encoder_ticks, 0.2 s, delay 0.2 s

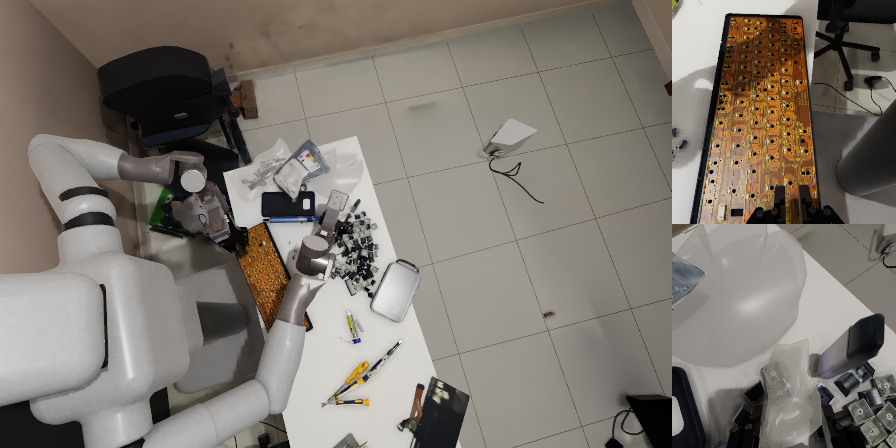R joints 48 -2 -69 -62 48 47 -9, 499 180 26, 40 49 -77, 76 -65 -1, 48. L joints 49 50 -12 -128 -7 8 -57, 195 150 59, 12 -75 -65, -99 -15 0, 11. Camera 409 -80 1132, 7 21 -97, 96 -29 1
2594,2026,1261,1345,2599,2578,1943,48,2601,2613,1911,594,1972,2134,1395,11

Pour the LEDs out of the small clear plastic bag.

2594,2026,1260,1344,2600,2577,1941,59,2601,2613,1911,594,1972,2134,1395,11
